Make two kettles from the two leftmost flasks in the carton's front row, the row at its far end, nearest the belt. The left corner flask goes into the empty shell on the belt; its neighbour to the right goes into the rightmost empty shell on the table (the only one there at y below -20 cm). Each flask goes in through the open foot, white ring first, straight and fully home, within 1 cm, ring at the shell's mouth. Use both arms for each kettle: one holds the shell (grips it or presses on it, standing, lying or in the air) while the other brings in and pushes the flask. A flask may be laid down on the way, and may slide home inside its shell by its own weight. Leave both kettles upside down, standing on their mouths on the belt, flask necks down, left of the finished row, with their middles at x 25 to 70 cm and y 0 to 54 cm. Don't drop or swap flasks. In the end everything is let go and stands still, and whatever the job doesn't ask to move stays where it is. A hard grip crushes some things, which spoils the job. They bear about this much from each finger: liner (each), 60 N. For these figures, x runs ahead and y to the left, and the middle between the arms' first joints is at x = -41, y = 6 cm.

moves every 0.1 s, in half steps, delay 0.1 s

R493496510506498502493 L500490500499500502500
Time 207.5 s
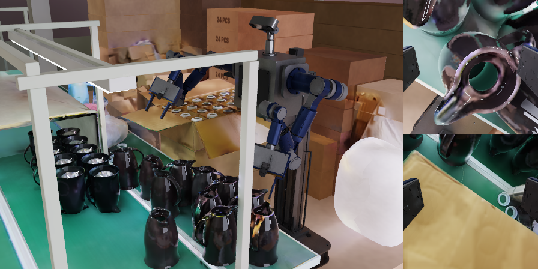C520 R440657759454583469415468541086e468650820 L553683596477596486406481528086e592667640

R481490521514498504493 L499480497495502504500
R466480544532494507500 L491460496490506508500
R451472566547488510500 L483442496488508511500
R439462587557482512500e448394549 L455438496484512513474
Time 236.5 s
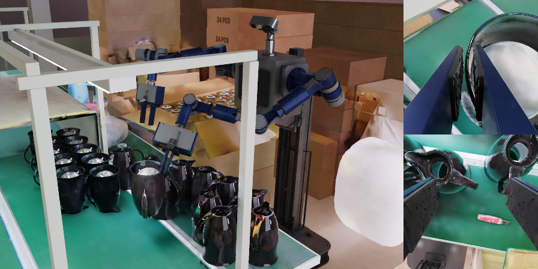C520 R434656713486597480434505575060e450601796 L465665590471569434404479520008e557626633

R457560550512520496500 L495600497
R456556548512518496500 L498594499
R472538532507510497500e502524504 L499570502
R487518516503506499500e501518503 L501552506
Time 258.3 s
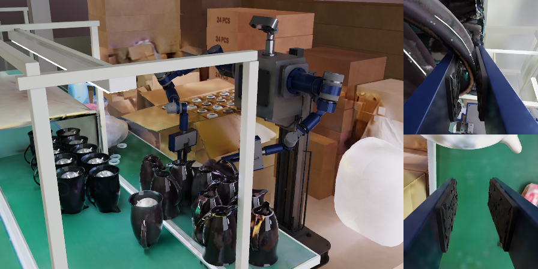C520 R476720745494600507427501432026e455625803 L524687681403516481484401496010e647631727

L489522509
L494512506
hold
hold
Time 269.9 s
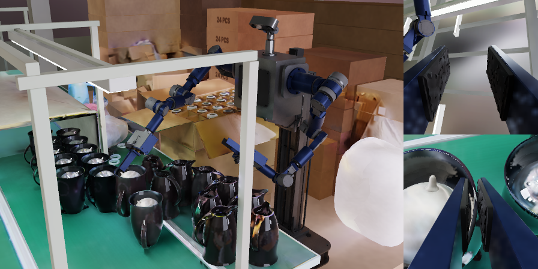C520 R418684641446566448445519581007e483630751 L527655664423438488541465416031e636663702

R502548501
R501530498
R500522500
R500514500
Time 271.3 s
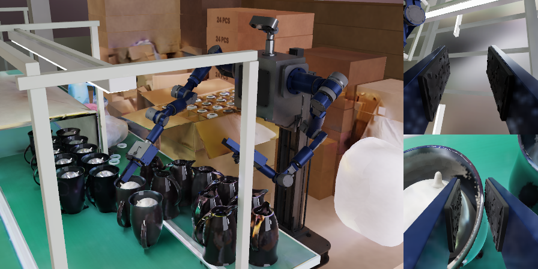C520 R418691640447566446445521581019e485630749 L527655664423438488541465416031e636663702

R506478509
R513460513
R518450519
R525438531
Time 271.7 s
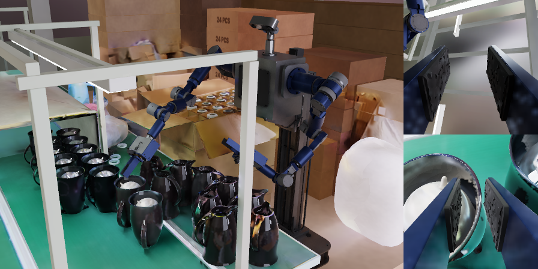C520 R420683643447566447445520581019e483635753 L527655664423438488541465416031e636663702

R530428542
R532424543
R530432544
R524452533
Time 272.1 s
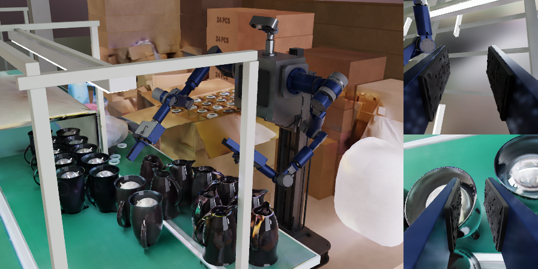C520 R427667652447566447445520581019e480639760 L527655664423438488541465416031e636663702

R517470521
R511486509
R505498503
hold
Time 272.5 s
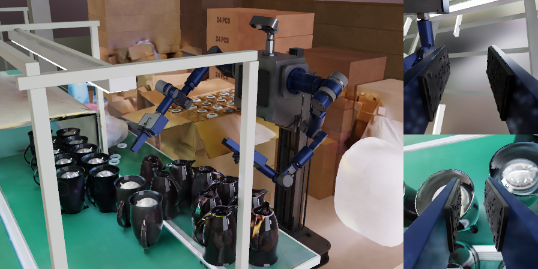C520 R428663654447566447445520581019e479640762 L527655664423438488541465416031e636663702

hold
hold
hold
hold
hold
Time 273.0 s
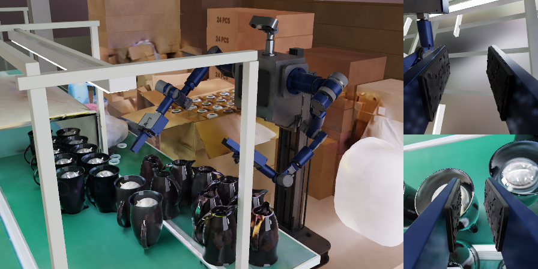C520 R429663654447566447445521581019e479640762 L527655664423438488541465416031e636663702

hold
hold
hold
hold
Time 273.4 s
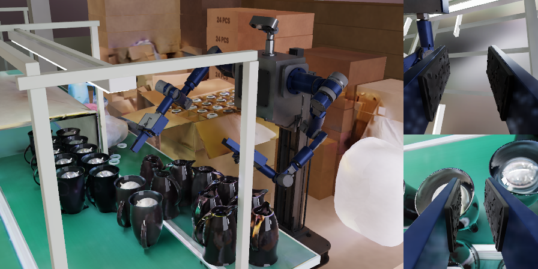C520 R429663654447566447445521581019e479640762 L527655664423438488541465416031e636663702

hold
hold
hold
hold
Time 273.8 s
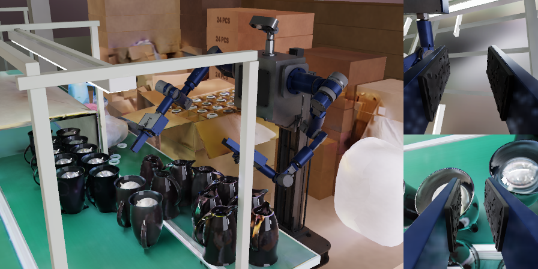C520 R429663654447566447445521581019e479640762 L527655664423438488541465416031e636663702

hold
hold
hold
hold
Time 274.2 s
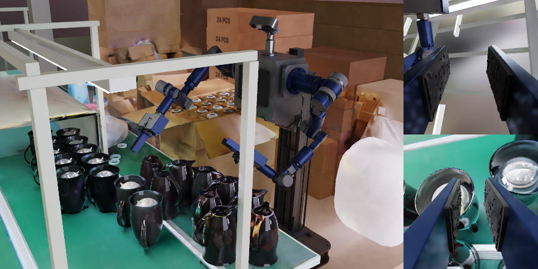C520 R429663654447566447445521581019e479640762 L527655664423438488541465416031e636663702

done
